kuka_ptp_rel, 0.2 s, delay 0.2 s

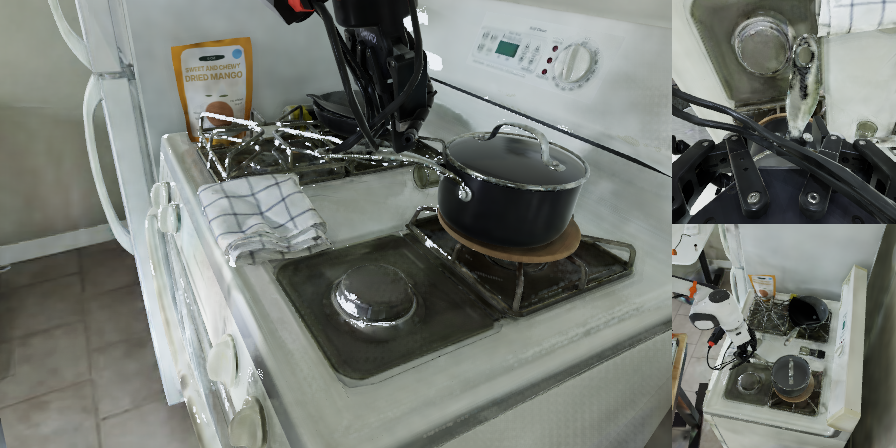R joints -5 -9 -1 -127 -4 132 18, 555 -62 185, 24 -7 -97, 36 93 2, 57. Camera 223 -380 349, 54 66 -52, 79 -62 4

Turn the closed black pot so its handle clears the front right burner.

PTP_REL {A1 0.06, A2 1.04, A3 0.12, A4 1.05, A5 -0.13, A6 -0.03, A7 0.31}
GRIP(58.0)
